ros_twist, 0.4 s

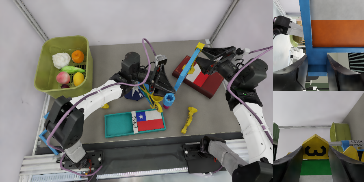R 348 -254 359, 91 42 -1, -1 1 -100, 54. L 201 -117 320, -40 -92 0, 1 0 100, 38. Camera -33 32 816, 45 -3 -89, -7 -100 -1

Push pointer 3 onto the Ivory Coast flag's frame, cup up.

right_twist: {linear: {x: -0.022, y: 0.027, z: 0.006}, angular: {x: 0.00, y: -0.04, z: 0.14}}
right_gripper: {position: 0.013}
left_twist: {linear: {x: 0.030, y: -0.008, z: -0.011}, angular: {x: 0.04, y: 0.04, z: 0.14}}
left_gripper: {position: 0.000}
